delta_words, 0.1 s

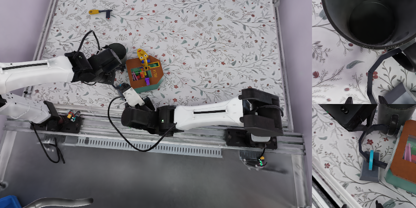R -93 746 248, -50 61 61, 79 3 62, 29. L -197 779 378, 6 91 41, 98 2 -19, 26. Camera 854, 0 95 31, 100 -1 0

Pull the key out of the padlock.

R right 0 tipaway 0 open 1 L right 5 up 24 near 4 tipnear 5 cw 13 tipright 5 open 1
